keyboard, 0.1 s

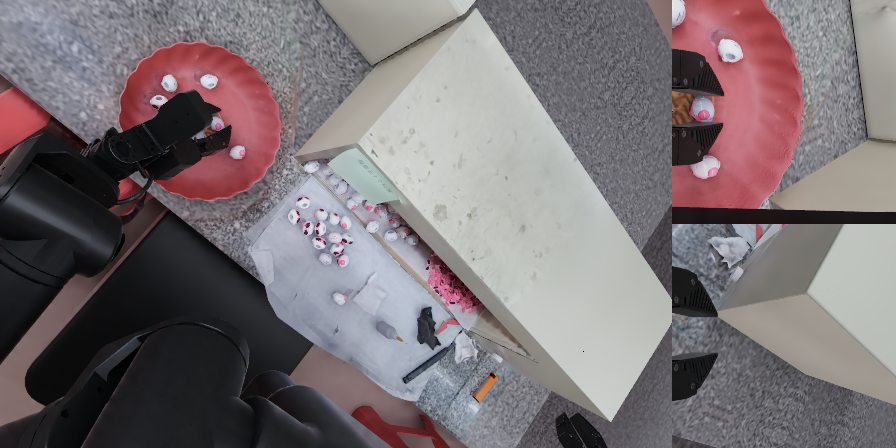R 767 582 -499, 16 82 55, 98 -5 -21, 35. L 83 741 99, 57 74 35, 52 0 -85, 26. Camera 767, 37 92 -10, 93 -38 0

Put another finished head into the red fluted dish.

R> x1 L> x9
